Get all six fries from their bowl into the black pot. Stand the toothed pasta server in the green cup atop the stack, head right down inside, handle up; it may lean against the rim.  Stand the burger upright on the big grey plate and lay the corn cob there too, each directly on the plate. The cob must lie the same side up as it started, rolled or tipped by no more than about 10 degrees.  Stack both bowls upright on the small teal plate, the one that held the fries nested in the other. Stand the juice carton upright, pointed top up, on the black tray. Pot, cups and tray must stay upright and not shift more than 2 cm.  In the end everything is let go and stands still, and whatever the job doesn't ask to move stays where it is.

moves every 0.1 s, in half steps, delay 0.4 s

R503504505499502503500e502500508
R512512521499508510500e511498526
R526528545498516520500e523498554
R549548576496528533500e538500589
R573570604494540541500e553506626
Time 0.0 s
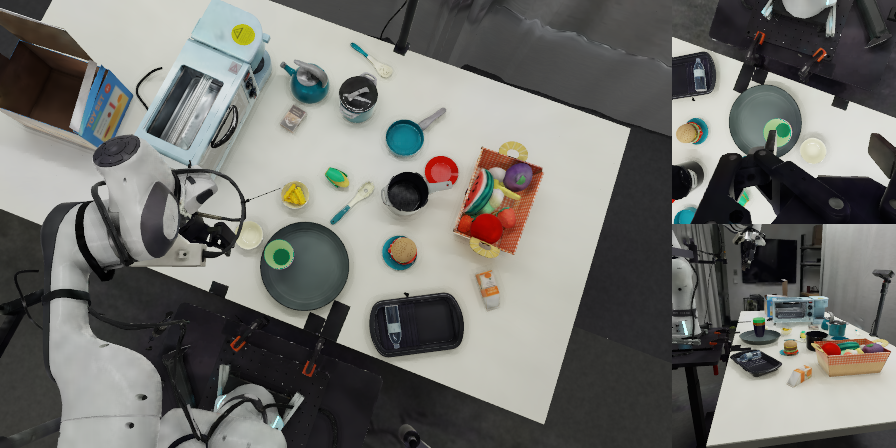C580 R434745278515594468401516502088e436664182

R606594625494550545500e567516658
R640620636494560545500e580532680
R679646634494568541500e589552691
R710668620493572532500e595574693
R653624586496550521500e570562642
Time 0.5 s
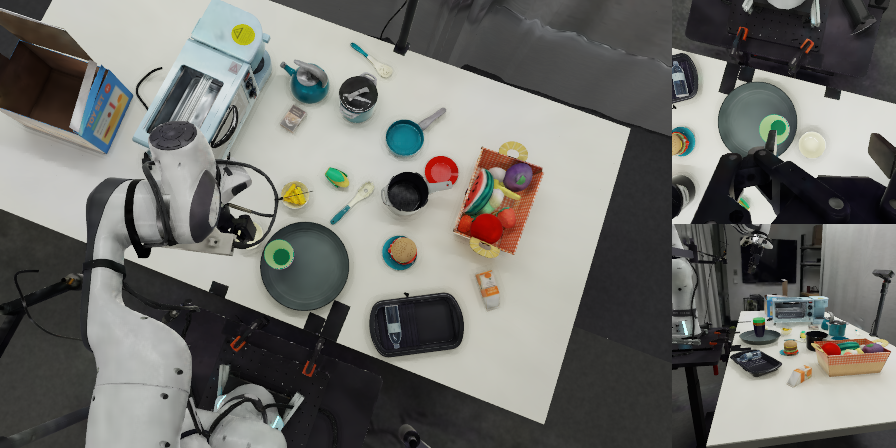C580 R442752286497594466401503517088e441665192

R674634567496552514500e571576632
R698644548498556504500e573588624
R744664524497562495500e579606623
R690624511497546495500e561586592
R699628487497542490500e562594586
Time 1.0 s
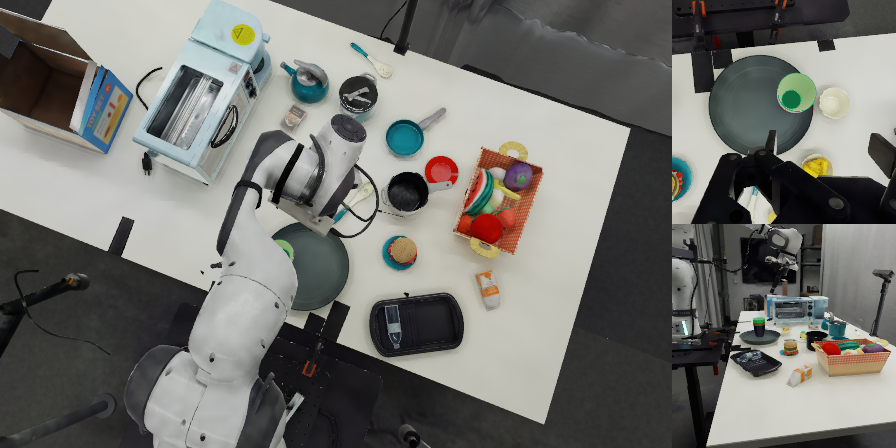C580 R476779303464589472418485556088e456673220

R699624476495540484500e557600578
R709620461494538478500e556604571
R699610448493532476500e554602564
R666588451495524480500e546590550
R614558473496516486500e530568536
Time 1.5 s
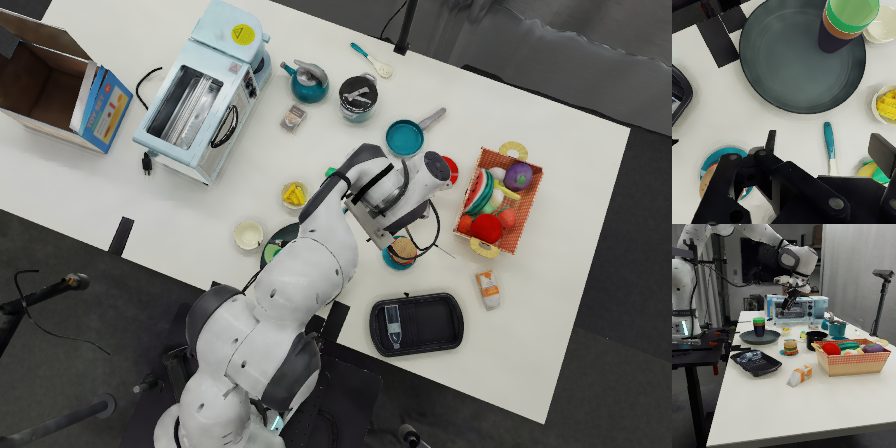C580 R514805301459590482442490581088e468688238

R563530497499508491500e518542522
R531510514
R514500520
R507496517
R505498513
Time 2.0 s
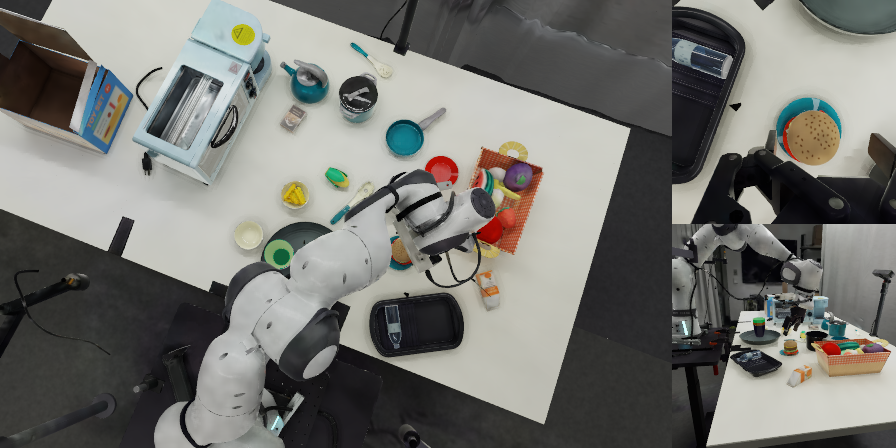C580 R545823289467593484458500591088e476702247

R504498511
R505500509
R505500504
R505502501
hold
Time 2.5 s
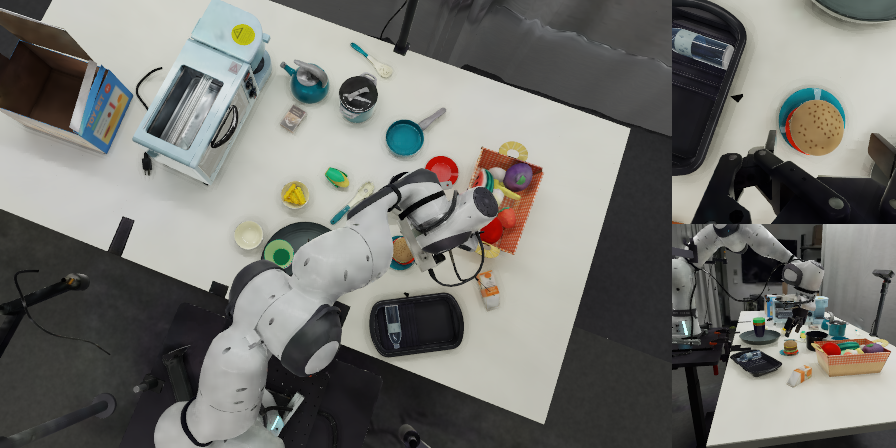C580 R547824291468594485458501591088e477704248

hold
hold
hold
hold
hold
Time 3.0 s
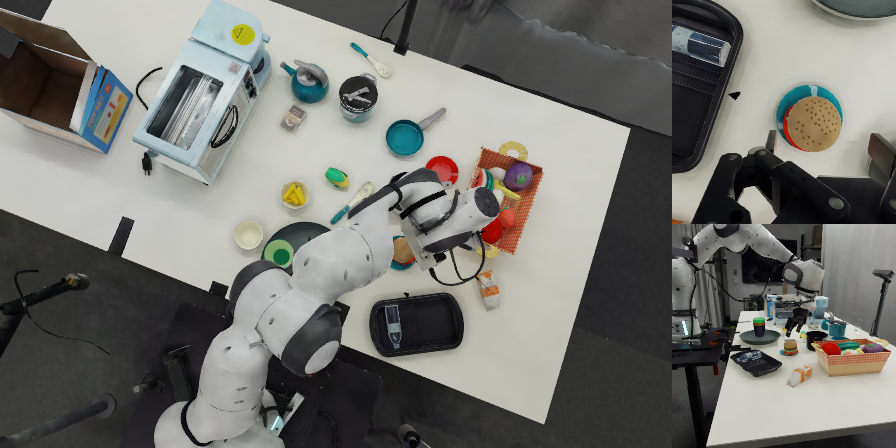C580 R548823292469594486459500591088e477704248

R495512499
R491526496
R488538495
R485546495
R483546494
R480542493
R480538493
R480536493
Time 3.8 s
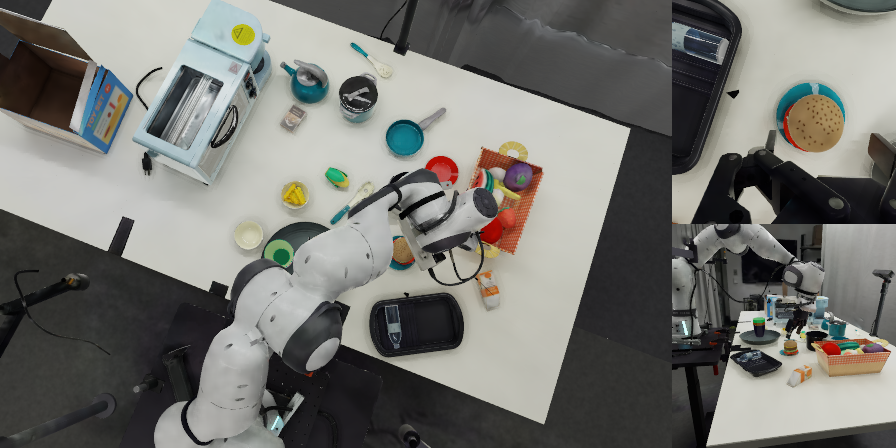C580 R548827292469594486459501591088e477706249

R481530495
R483526494
R484518496
R485512495
R486506496
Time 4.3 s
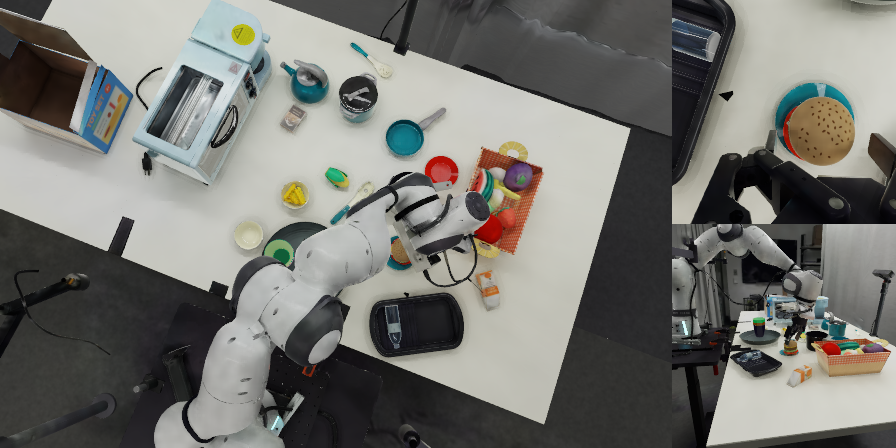C580 R546834291469594485459501591088e477709251

R487504498
R487502498
R487502498
R487500498
R490498499
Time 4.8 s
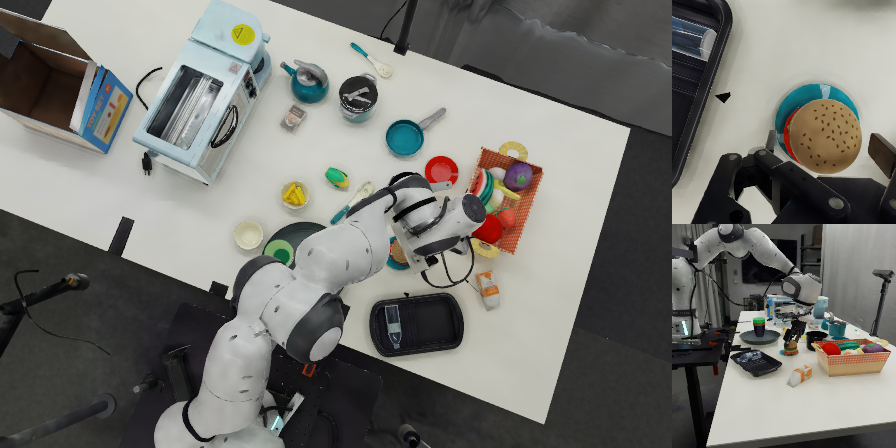C580 R546837290469594485459501591088e477710251

R493494500
R496492500
R497490499
R497492499
R497494499
hold
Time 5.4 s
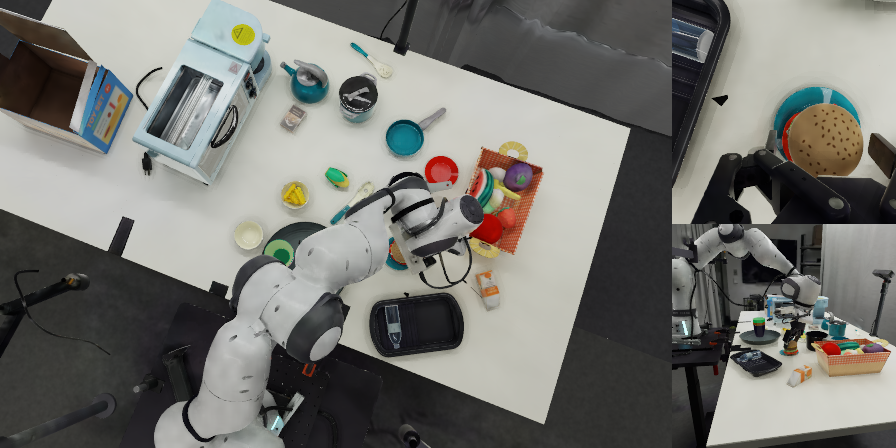C580 R545839290469594485459501591088e477710251

hold
hold
R502502499
R504502500
R504502500
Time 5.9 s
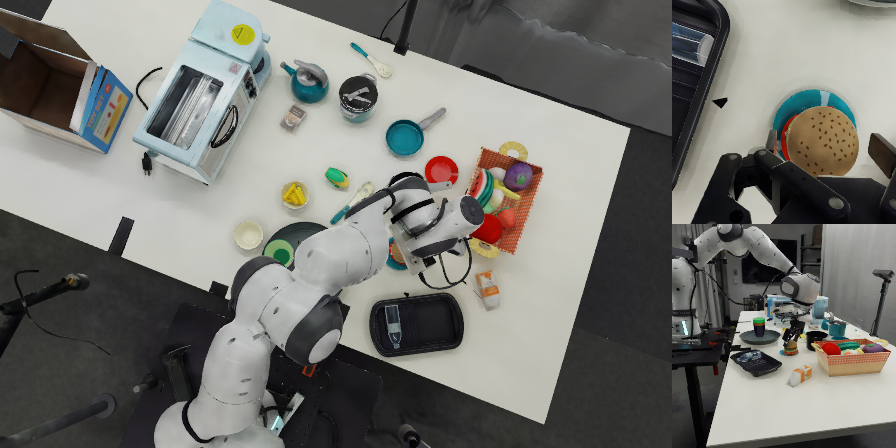C580 R544837290469594486459500591088e477709251

R504502500
R504502500
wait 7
R501502502500498500460
R503502501500498500460
R503502501499498498460
R502502499497500499460
R502502499497500499460
R500504496497500499460
R500504496497500499460
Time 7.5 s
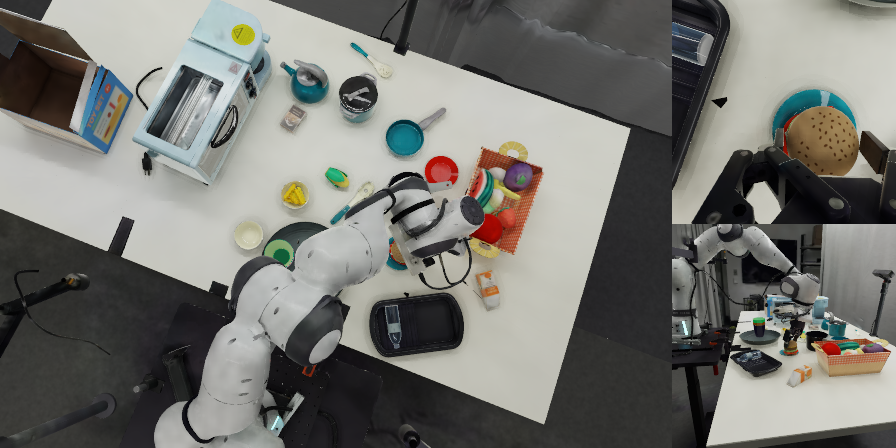C580 R544837290469594486459499591070e477709250

R500504496497500499460
R500504496
R500504496
R501504497
R501504497
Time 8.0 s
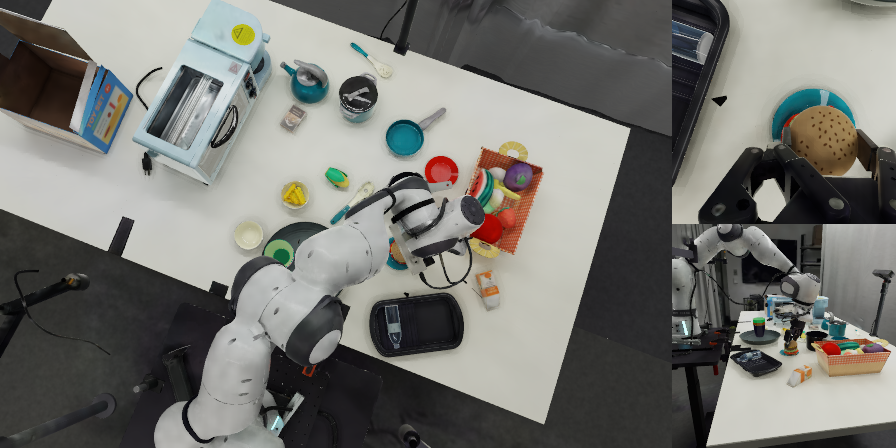C580 R544837291469594486458500591062e477708250

R498478497
R495450496498498501490
R454422497498486501490
R411394499501476502490
R354392500502462503490
R310402493503452505490
R286426484504448507490
R283446474506444506490
R293472468508444505490
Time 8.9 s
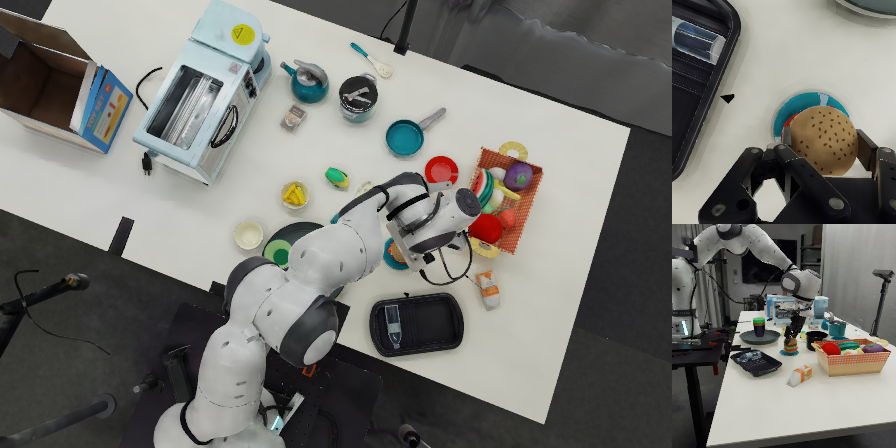C580 R542831291472594481451503587062e473705250

R304490467508444505490
R336512469509448507490
R364528471509450507490
R413534475508466505490
R452536477506480506490
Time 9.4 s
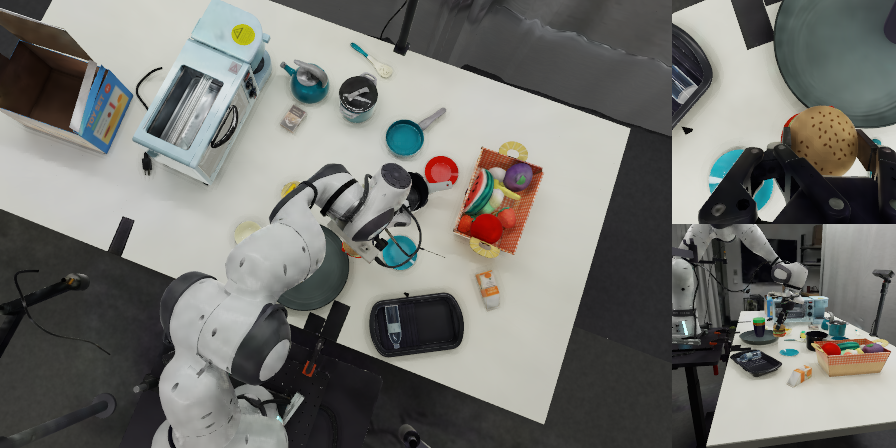C580 R507823292480593470424504565062e454689244

R480524482505490504490
R495516487505496504490
R498510492505498504490
R495506496505500504490
R492502498506500506490
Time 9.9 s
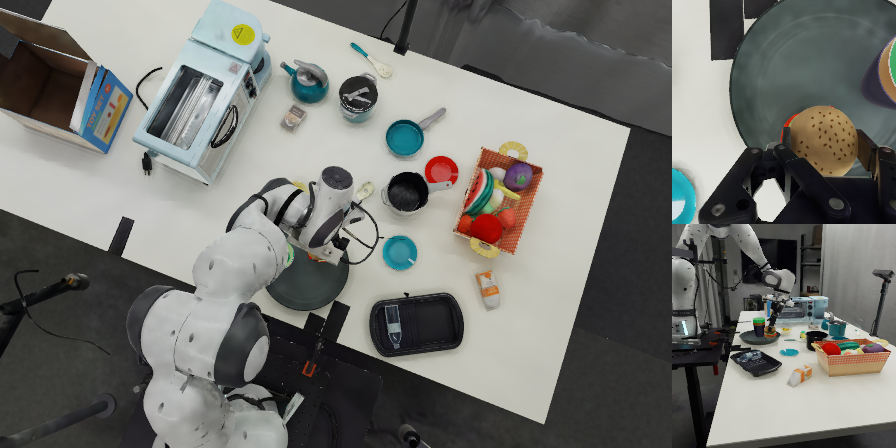C580 R486831290486593467411502545062e446685241

R490498499506500506490
R491496501508502505490
R491496501508502505490
R490496499506502506490
R489496497506502506490
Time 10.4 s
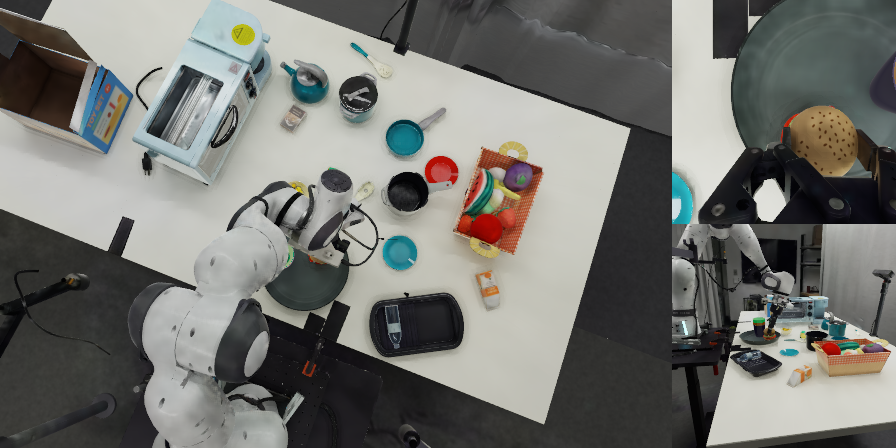C580 R487833289487593466410503543062e446686242

R490494499505502504490
R492492498
R493490500
R493490500
R496494500
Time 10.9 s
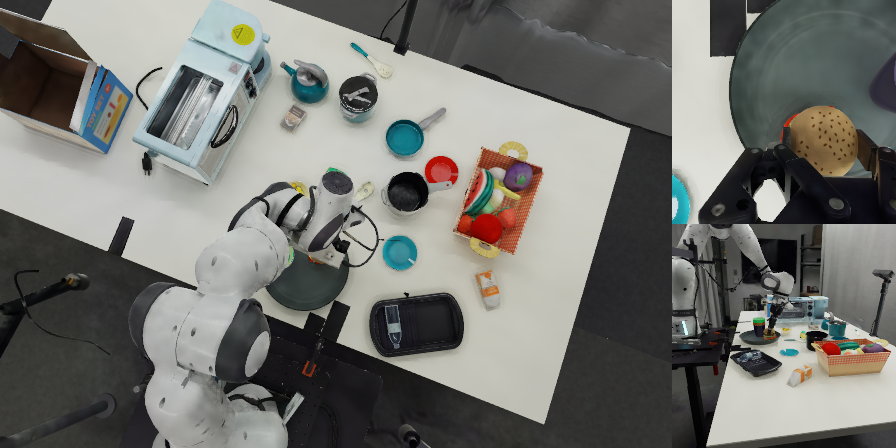C580 R487834289486594468410501543062e447686242

hold
hold
hold
hold
hold
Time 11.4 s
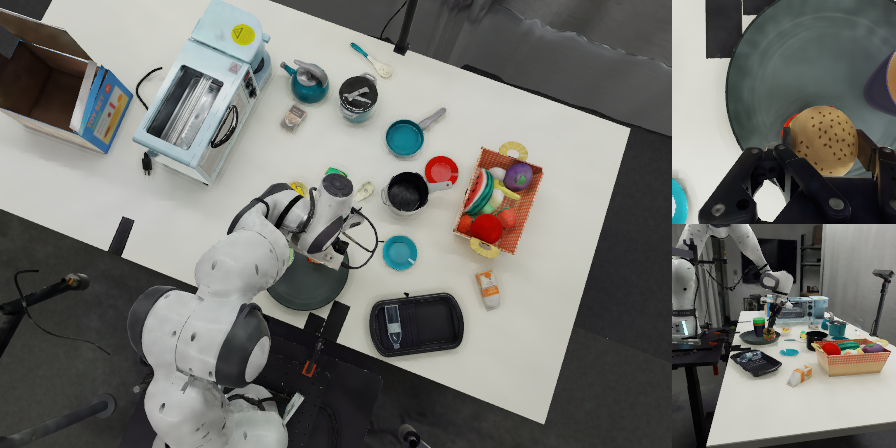C580 R486832289485594470410499543062e447685241

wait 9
R504510502
R504516502
R502520503
R501522506
R502518508
R502512508
R503508510500500500526
R503504510500500500526
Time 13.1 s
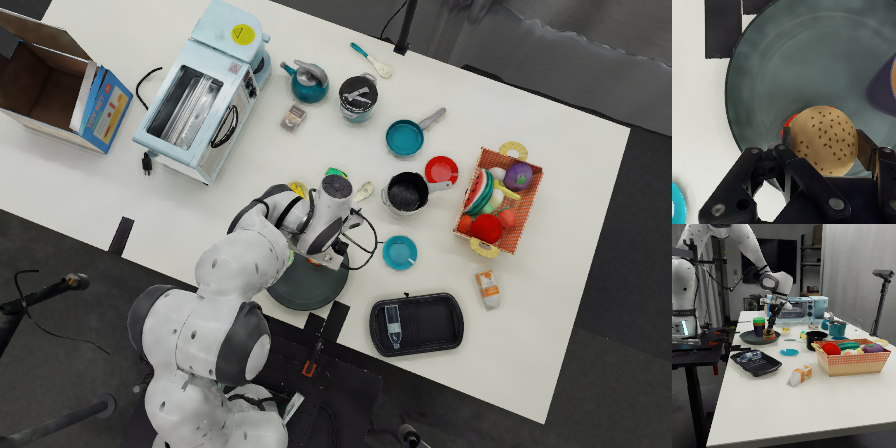C580 R486834288485594469410500543062e447686241

R502502508501500502526
R502502508501500502519
R501502506501500502510
R503502505
hold
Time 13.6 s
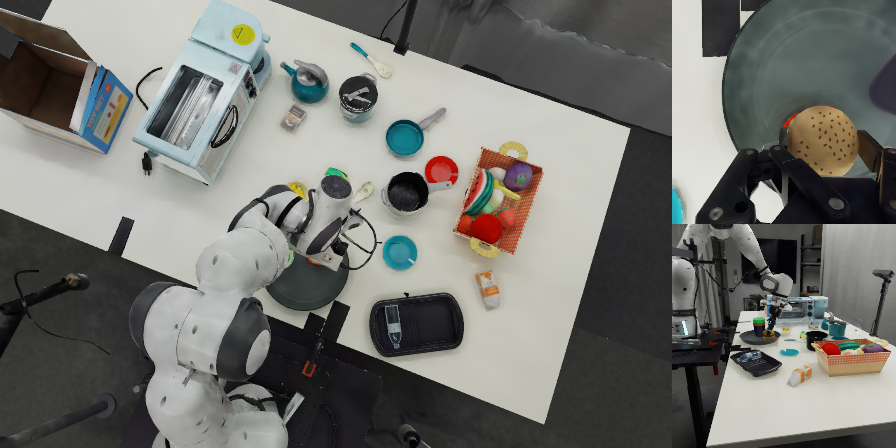C580 R486836288486594469410500543073e447687243

hold
hold
hold
hold
hold
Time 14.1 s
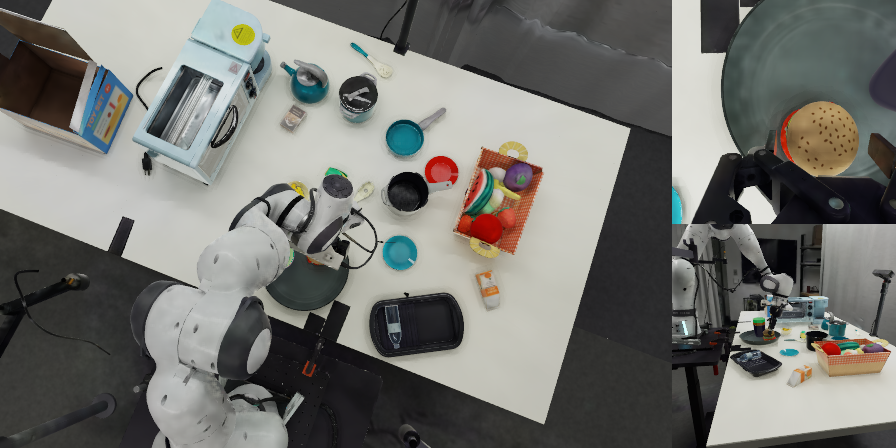C580 R486836289485594470410500543087e447687243

hold
R501476506
R505452513
R501416521500496500500
R494384522499492498500
R470350520501484497500
R448328519502476496500
R403350525506468494500
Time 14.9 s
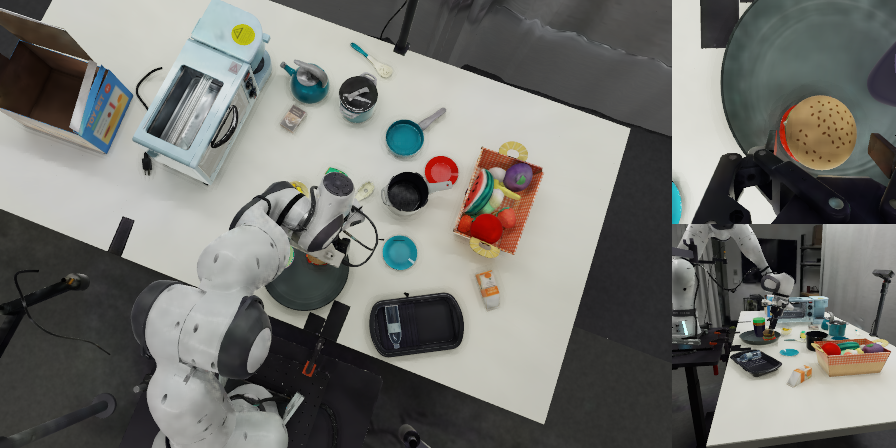C580 R487835291485594470410499543087e447687242

R368380529508462493500
R345446529508462490500
R334502526507462491500
R346558526508462490500
R363592532510462489500
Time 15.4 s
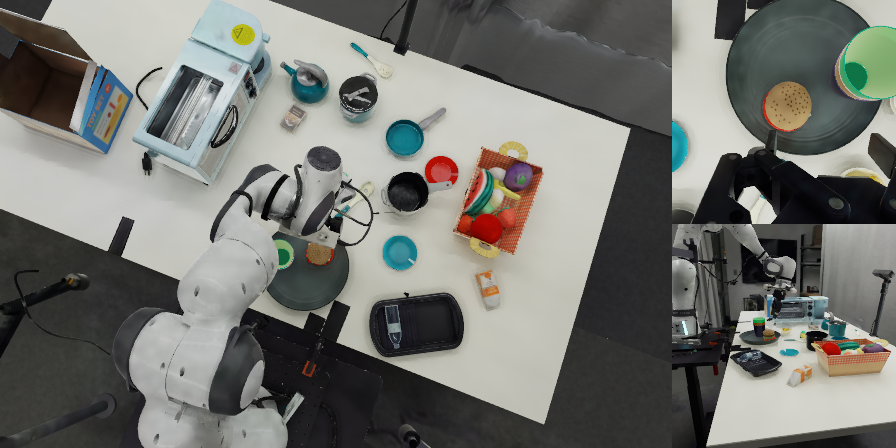C580 R479811300489595472404497529087e445678232

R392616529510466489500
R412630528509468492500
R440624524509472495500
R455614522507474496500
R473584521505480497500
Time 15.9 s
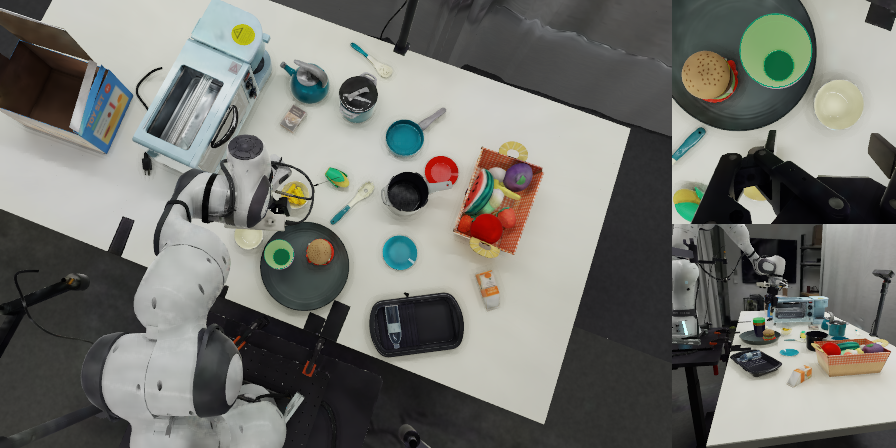C580 R448813309496597477400497503087e437677229

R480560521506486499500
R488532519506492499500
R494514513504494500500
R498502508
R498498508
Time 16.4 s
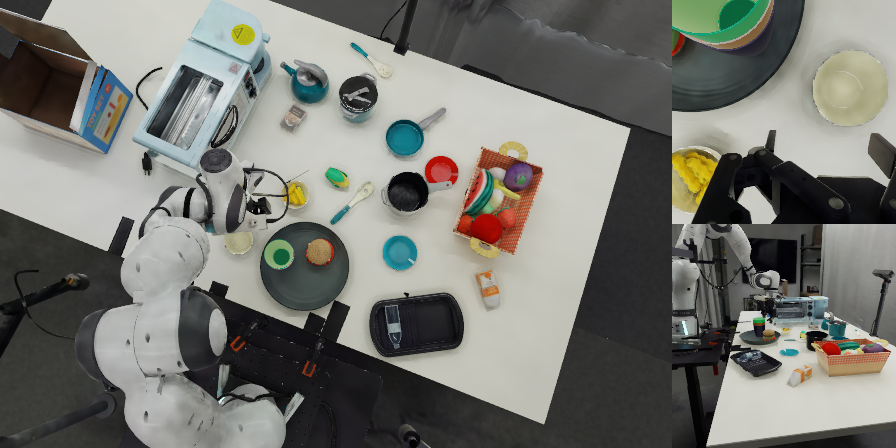C580 R436834311502598480401500486087e429686240

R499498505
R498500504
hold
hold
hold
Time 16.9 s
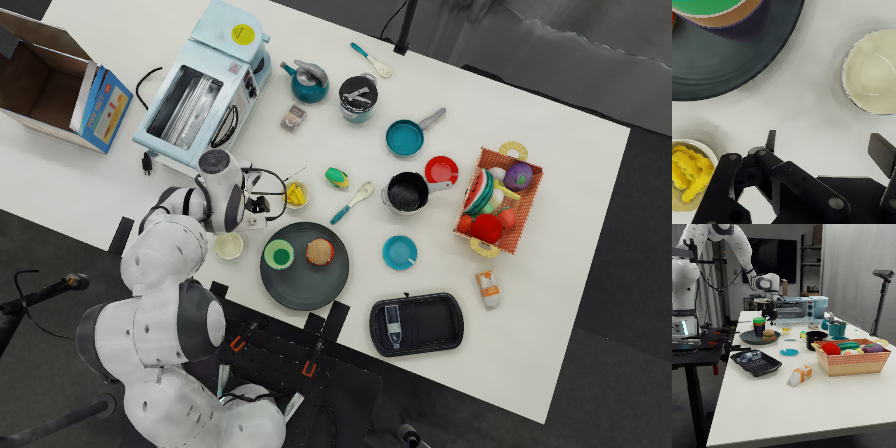C580 R435837313503598481401500483087e428688242

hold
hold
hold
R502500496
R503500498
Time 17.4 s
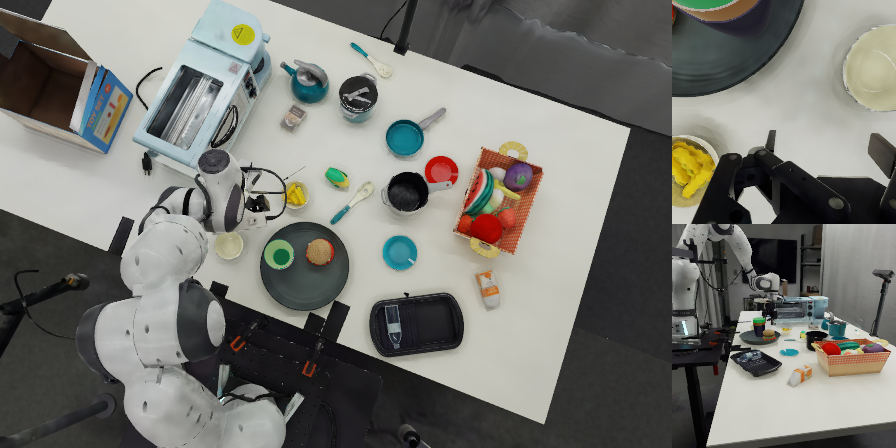C580 R435837314503598482401500483087e428688242

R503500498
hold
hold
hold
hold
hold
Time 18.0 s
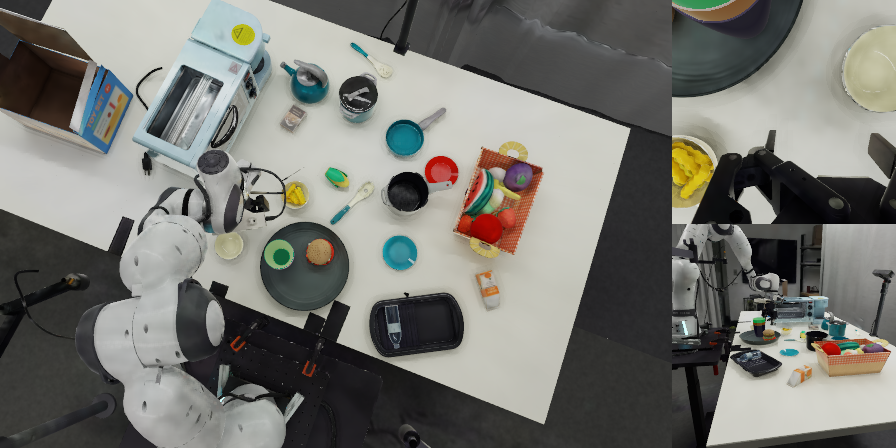C580 R435837313503598482401500483087e428688242

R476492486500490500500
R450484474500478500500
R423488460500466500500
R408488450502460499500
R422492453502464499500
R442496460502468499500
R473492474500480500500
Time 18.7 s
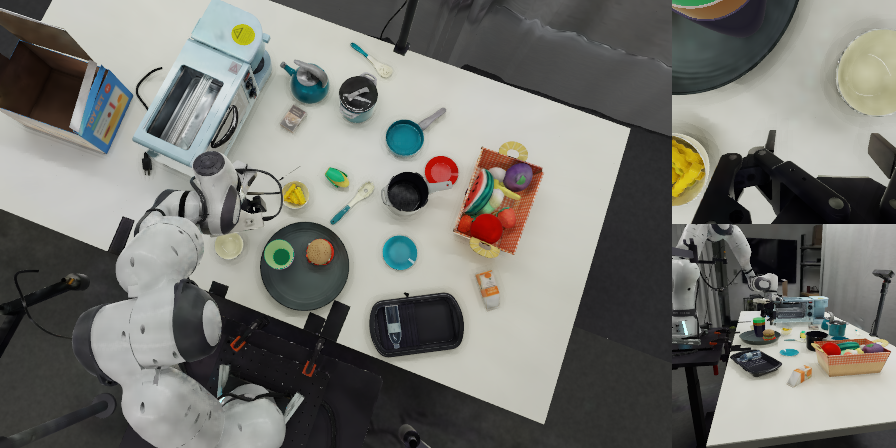C580 R431838312504598482403500478087e426688241

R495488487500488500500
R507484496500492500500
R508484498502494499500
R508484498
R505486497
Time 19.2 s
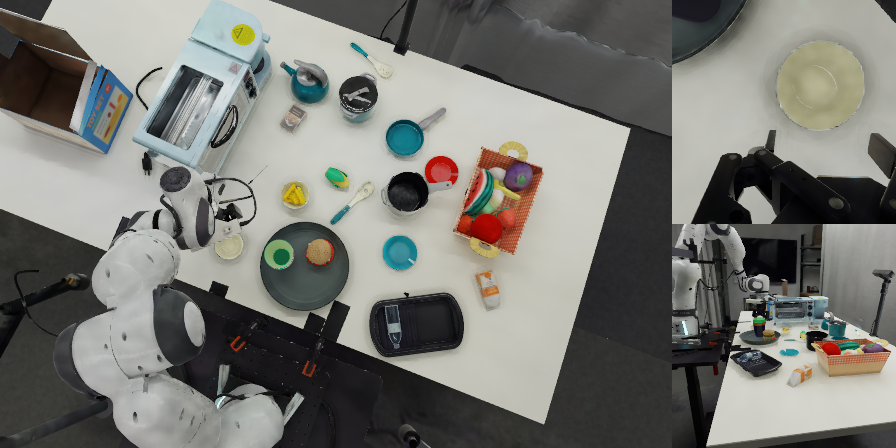C580 R417839305507598484408500461087e421687238

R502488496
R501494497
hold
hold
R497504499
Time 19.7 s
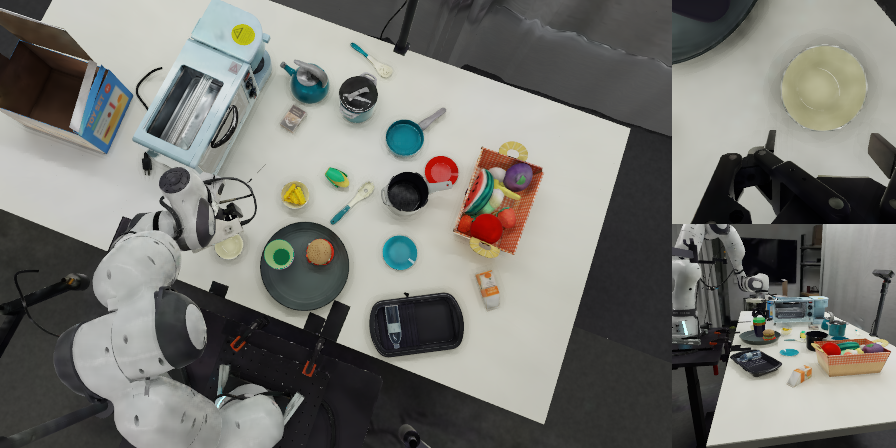C580 R418838305508598485409500458087e422686237

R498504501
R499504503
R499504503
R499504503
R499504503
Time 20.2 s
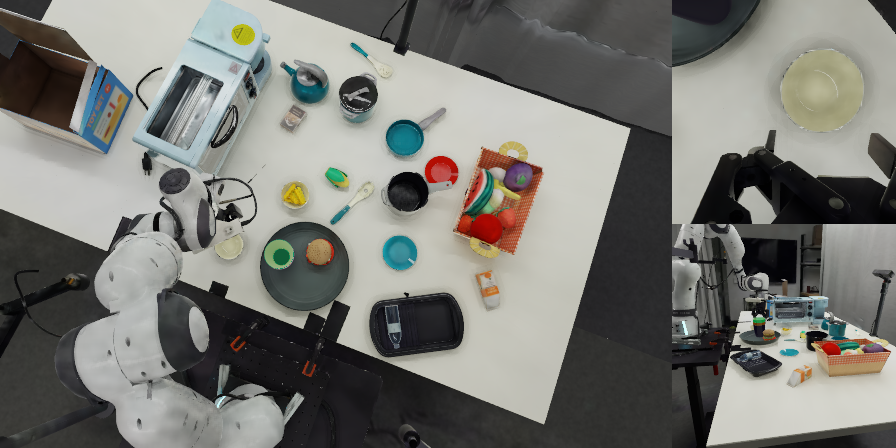C580 R418837305507599485409500457087e423685237

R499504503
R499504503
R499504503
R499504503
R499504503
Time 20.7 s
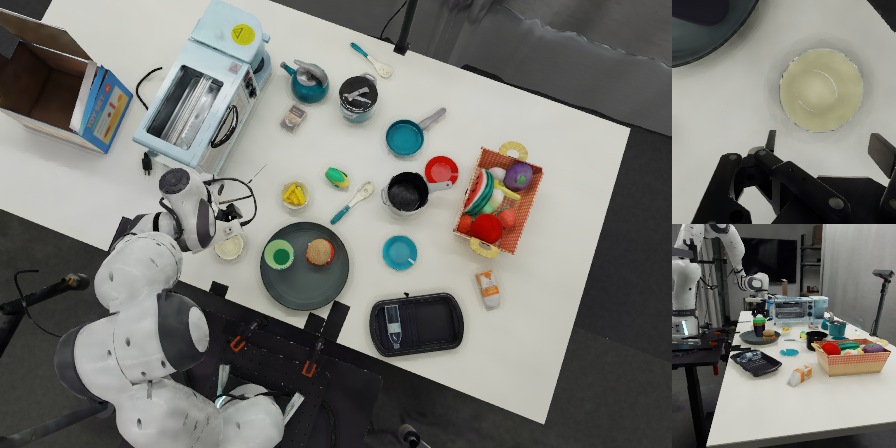C580 R418837304507599484409500458087e423685237

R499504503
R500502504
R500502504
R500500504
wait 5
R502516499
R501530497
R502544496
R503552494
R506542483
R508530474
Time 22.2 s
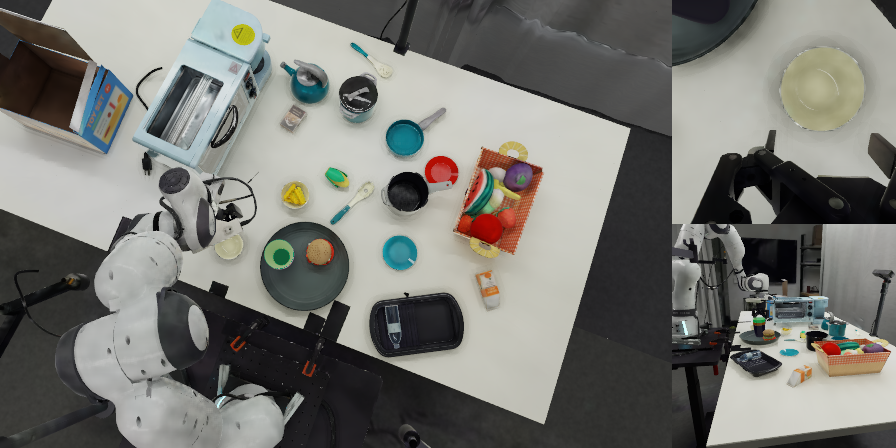C580 R418838305508598484409500458087e423685237

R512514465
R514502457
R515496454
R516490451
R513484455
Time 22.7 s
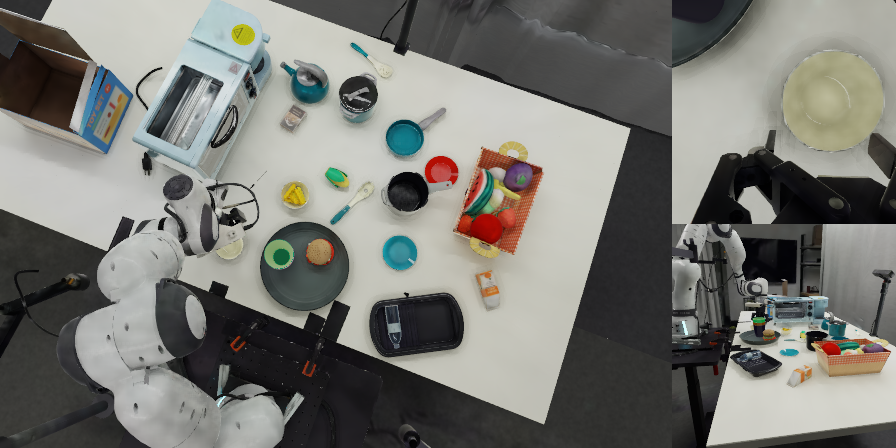C580 R420845303510598484410502457087e421689241

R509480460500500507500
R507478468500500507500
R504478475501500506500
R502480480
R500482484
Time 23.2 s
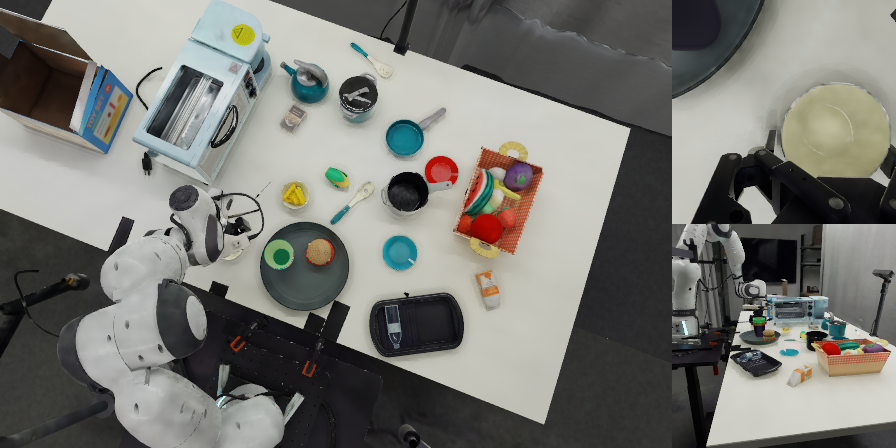C580 R423848297510598484409503458087e421689240

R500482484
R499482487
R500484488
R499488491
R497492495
